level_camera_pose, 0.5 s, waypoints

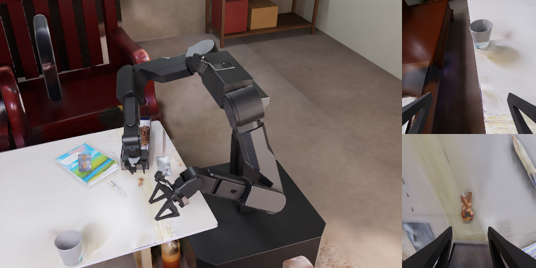R -266 1162 1418, 7 100 0, -100 7 -3, 46. L -155 1031 1058, -78 53 -33, -30 15 94, 99. Base. Camera 1214, 0 56 83, 100 0 0
R433791604507600500400507497046 L461758515422553467470515594099 B500500500

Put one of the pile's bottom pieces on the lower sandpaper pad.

R434795605510600500401510497046
